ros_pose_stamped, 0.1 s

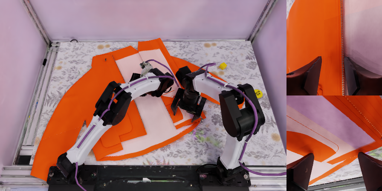R 264 -166 39, 0 -2 -100, -41 -91 2, 80. L 402 93 40, 54 69 -48, 30 -69 -66, 39. Camera -173 0 971, 50 2 -86, 1 -100 -2
right_pose: {position: {x: 0.2642, y: -0.1658, z: 0.0386}, orientation: {x: 0.978, y: -0.207, z: 0.003, w: 0.011}}
right_gripper: {position: 0.0799}
left_pose: {position: {x: 0.4021, y: 0.0930, z: 0.0400}, orientation: {x: -0.860, y: -0.026, z: -0.326, w: 0.392}}
left_gripper: {position: 0.0390}

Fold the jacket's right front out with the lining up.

right_pose: {position: {x: 0.2627, y: -0.1631, z: 0.0263}, orientation: {x: 0.978, y: -0.207, z: -0.011, w: 0.005}}
left_pose: {position: {x: 0.3614, y: 0.0940, z: 0.0362}, orientation: {x: -0.874, y: -0.037, z: -0.308, w: 0.373}}
left_gripper: {position: 0.0400}
